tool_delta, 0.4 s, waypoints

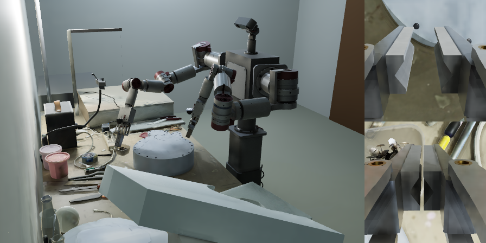R -336 772 1773, -23 79 -57, -82 16 55, 2. L 35 675 1678, -30 94 18, 27 -10 96, 17. Camera 895, 0 34 94, 100 0 0

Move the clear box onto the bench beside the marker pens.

R460510554500499501498 L500500500500500500501
